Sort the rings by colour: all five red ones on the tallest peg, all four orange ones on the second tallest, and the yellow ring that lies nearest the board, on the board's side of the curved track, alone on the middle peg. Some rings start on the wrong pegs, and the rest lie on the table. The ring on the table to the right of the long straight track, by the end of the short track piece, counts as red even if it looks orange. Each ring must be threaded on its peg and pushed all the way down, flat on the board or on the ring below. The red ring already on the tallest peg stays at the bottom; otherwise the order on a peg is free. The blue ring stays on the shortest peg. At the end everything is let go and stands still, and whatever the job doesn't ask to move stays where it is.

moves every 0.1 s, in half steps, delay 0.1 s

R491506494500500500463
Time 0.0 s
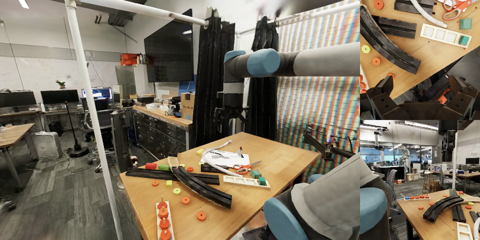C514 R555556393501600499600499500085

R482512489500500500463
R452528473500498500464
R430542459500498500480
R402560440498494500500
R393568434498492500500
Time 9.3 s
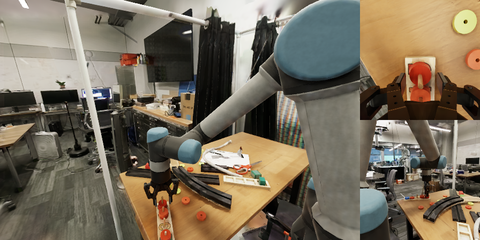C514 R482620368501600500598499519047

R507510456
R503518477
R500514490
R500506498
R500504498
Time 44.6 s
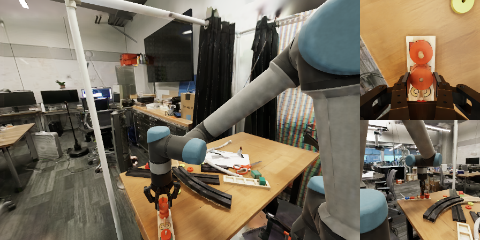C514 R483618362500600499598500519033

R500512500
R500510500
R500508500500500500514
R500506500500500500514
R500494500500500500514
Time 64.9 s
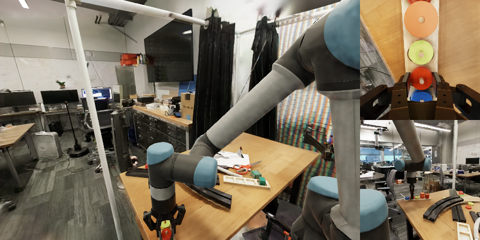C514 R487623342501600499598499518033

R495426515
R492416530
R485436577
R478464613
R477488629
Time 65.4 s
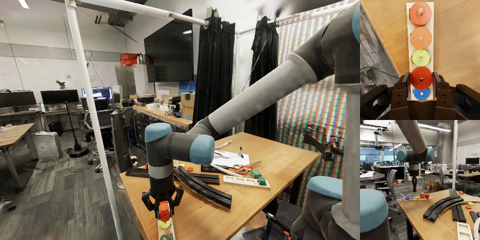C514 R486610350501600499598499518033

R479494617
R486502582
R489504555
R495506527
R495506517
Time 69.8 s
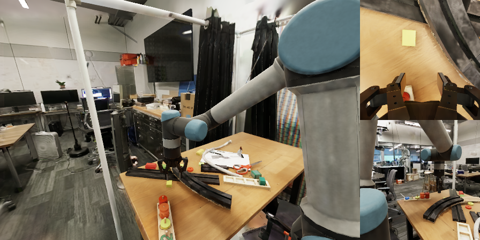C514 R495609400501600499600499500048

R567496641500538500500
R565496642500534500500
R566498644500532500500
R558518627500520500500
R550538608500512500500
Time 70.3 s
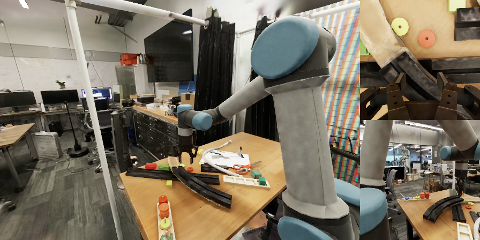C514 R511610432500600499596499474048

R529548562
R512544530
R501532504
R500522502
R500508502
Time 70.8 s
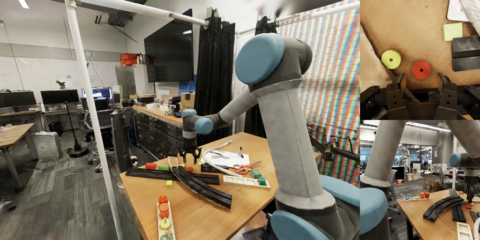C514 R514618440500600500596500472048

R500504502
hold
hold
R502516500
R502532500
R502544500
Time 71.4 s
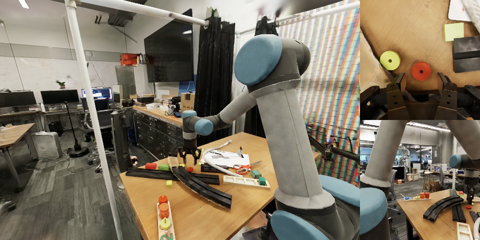C514 R514620440500600500596500472048

R500544502
R500532500
R500522500
R502508500
R500504500
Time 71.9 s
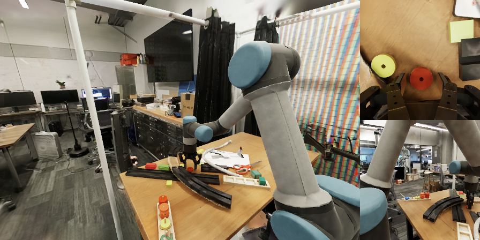C514 R514628440500600500596500472048

hold
hold
hold
R500500500500500500481
R500498500500500500481
R500498500500500500473
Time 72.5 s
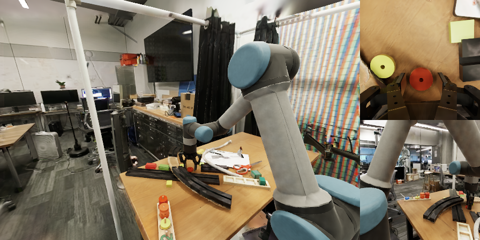C514 R514628440500600500596500472033

R500498500500500500487
R500492500500500500487
R500488500500500500487
R500472500
R498458502
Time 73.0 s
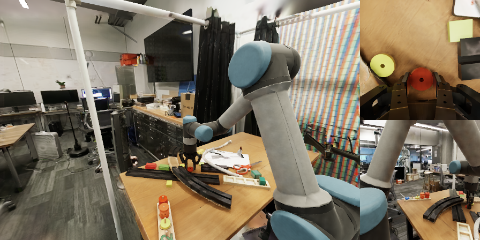C514 R515627439501600499596499472033

R498434502
R498420502
R487414476502494502490
R474418452502488502490
R454448411502478502490
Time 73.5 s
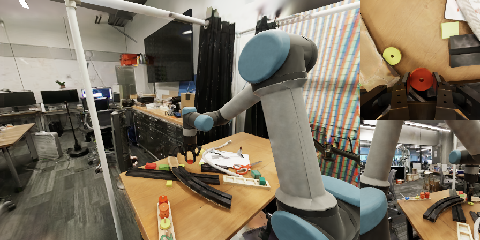C514 R513611436500600499597499475033

R442476387500472500490
R436496366500466500490
R436494366500464500490
R436494366500464502490
R434496366500464502490
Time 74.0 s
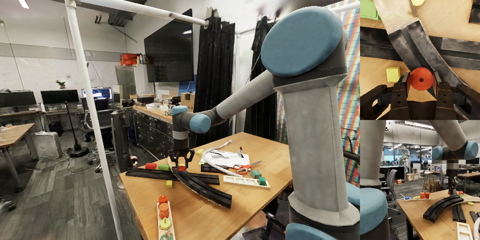C514 R499608407501600499600499501033

R436496366500470502490
R436496366502474500490
R441496379502484500490
R447500390500490500490
R465506426
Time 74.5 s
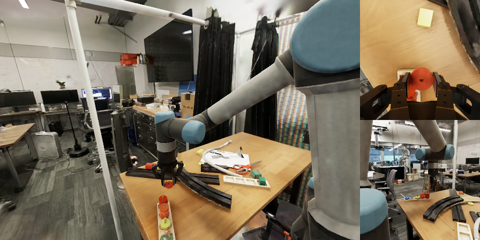C514 R485608378501600500598499518033

R476512450
R488512480
R494512489
R500508498
R500506498
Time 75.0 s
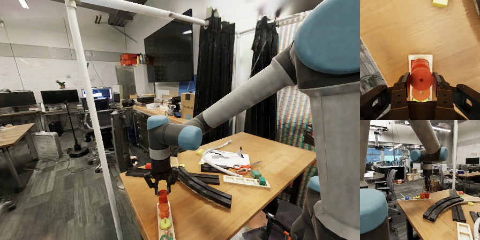C514 R482610372500600499598500519033

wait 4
R500504498
R502506498
R502510500
R500510500
R500512500
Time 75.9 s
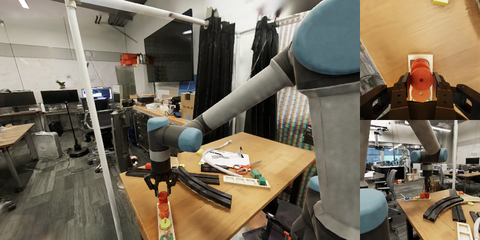C514 R482612372500600499598500519033

R500512500
R500508500
hold
hold
hold
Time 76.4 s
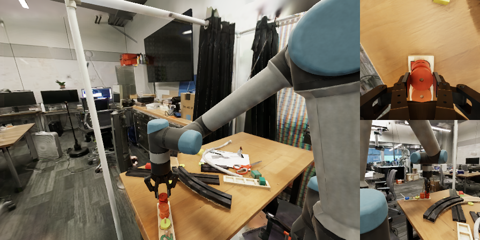C514 R482614372500600499598500519033

R500504500
R500508500
R500508500
R500506500
R500504500500500500515
R500504500500500500515
R500496500500500500540
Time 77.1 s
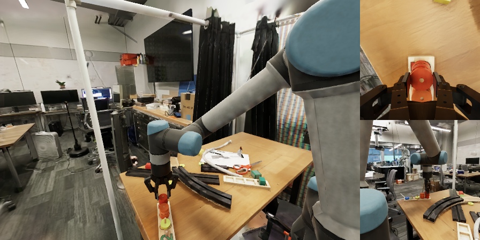C514 R482615372500600499598500519041

R500488500500500500540
R500468500500500500537
R500450500502500500527
R498434502502500502513
R498430502
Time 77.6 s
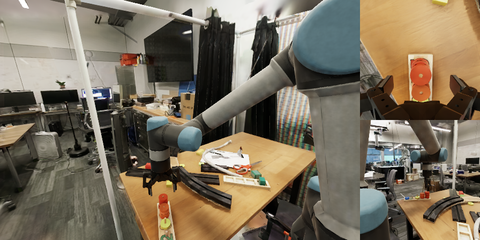C514 R482608372501600500598499519085

R496442503
R498458500
R498478502
R498486502
R496492503
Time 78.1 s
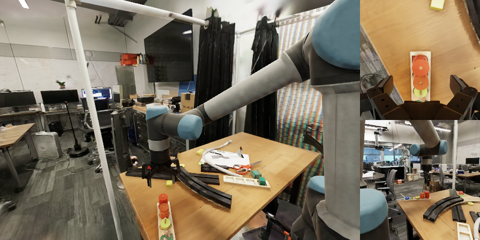C514 R482601372501600500598499519084

R498492502
R498492502
R498494500
hold
hold
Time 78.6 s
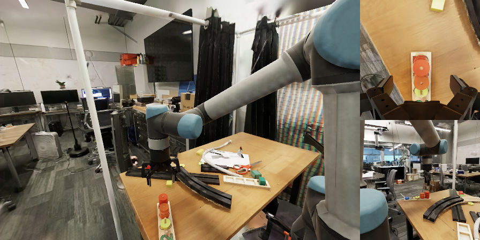C514 R482600372500600500598500519084

hold
hold
hold
hold
hold
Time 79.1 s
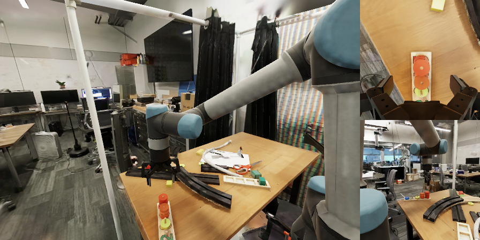C514 R482600372500600500598500519084

hold
hold
hold
hold
hold
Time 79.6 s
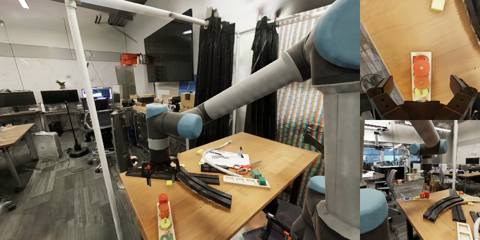C514 R482600372500600500598500519084

done
